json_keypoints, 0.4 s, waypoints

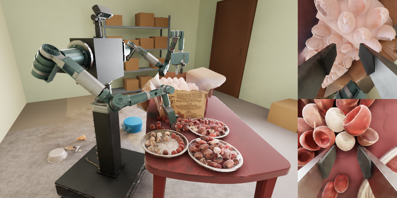R 486 43 22, 23 13 -96, 49 -87 0, 38. L 450 374 327, 0 0 -100, -58 -82 0, 40. Camera 672 -925 578, -32 88 -34, 94 34 0
{"right": {"points": [458.3, 27.6, 138.3, 471.5, 68.2, 22.4, 500.4, 17.5, 22.6]}, "left": {"points": [450.6, 373.7, 446.5, 432.9, 349.2, 326.6, 467.7, 398.4, 326.5]}}

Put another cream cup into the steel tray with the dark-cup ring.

{"right": {"points": [465.7, 31.2, 137.9, 479.5, 72.6, 22.4, 508.1, 23.0, 22.3]}, "left": {"points": [450.6, 373.6, 446.6, 433.0, 349.1, 326.7, 467.7, 398.2, 326.6]}}
